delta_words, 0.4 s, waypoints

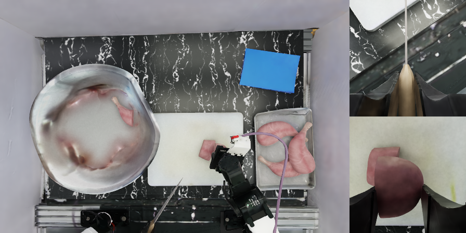R 172 760 -161, -3 87 49, 99 11 -12, 54. L -94 748 -428, 41 64 65, 84 1 -54, 20. Camera 852, -1 100 -2, 100 1 0

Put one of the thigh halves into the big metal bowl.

R left 98 up 46 away 29 tipaway 7 ccw 10 tipleft 7 close 40 L close 20
